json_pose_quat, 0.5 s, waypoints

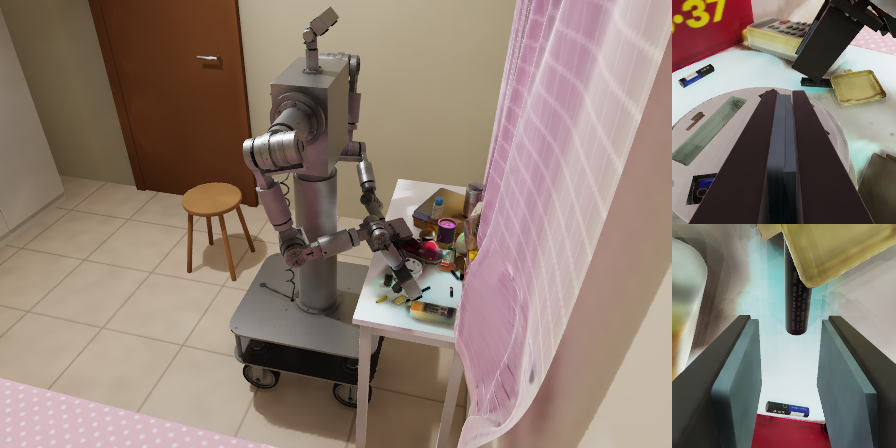R 418 -265 34, 41 23 -88, -49 87 0, 22. L 354 -139 68, 58 -75 -31, -79 -61 -1, 0. Base. Camera 462 -1510 1138, -20 80 -56, 97 24 0
{"right": {"position": [0.418, -0.265, 0.034], "rotation": [0.236, -0.244, 0.938, 0.064], "gripper": 0.022}, "left": {"position": [0.354, -0.139, 0.068], "rotation": [0.257, 0.723, -0.360, 0.530], "gripper": 0.000}, "base": [0.000, 0.000, 0.000]}

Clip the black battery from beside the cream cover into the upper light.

{"right": {"position": [0.419, -0.263, 0.029], "rotation": [0.237, -0.244, 0.938, 0.065], "gripper": 0.021}, "left": {"position": [0.353, -0.138, 0.066], "rotation": [0.256, 0.731, -0.361, 0.519]}}
